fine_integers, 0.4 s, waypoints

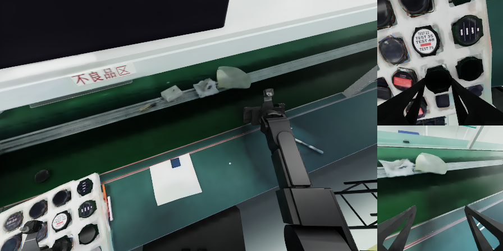R 606 -269 129, 84 -8 -54, 1 -99 16, 99. L 124 414 76, 24 5 -97, 22 -98 0, 53. Base. Camera 219 25 647, 50 1 -86, 0 -100 -1
60603,-26858,12888,26357,1242,14316,9898,12376,41426,7632,-30748,-3360,-3816,5325,0,0,0

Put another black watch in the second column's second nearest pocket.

60603,-26858,12888,26359,1237,14317,9896,12530,41417,6904,-30737,-3321,-3819,4198,-10,-4,5
